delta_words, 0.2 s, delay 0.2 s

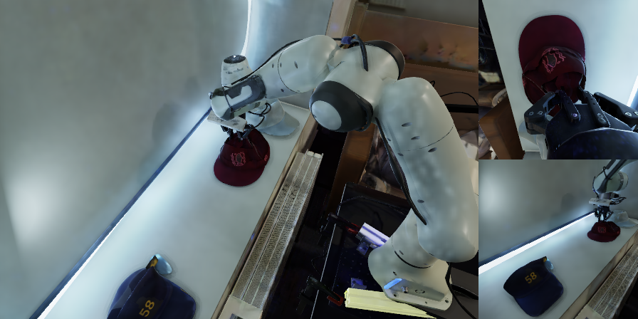R -13 839 857, 0 100 0, -90 0 43, 33. Camera 905, 0 75 67, 100 0 0

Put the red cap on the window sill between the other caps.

R right 1 up 52 tipaway 0 close 33
